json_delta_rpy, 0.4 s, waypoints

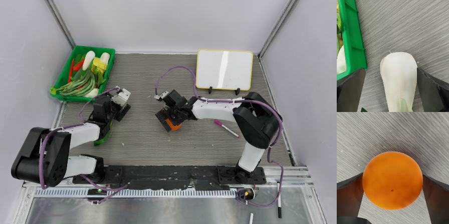R 252 -15 31, 36 31 -88, 66 -75 0, 88. L 323 278 68, 87 -6 -49, -33 -81 -49, 78. Camera -155 20 836, 50 -1 -87, 0 -100 1

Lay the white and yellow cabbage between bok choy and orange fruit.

{"right": {"position": {"x": -15.1, "y": -16.9, "z": 68.5}, "rotation": {"roll": 0.6, "pitch": -0.1, "yaw": 0.0}, "grip": 1.00}, "left": {"position": {"x": -9.2, "y": -10.4, "z": 23.9}, "grip": 1.00}}
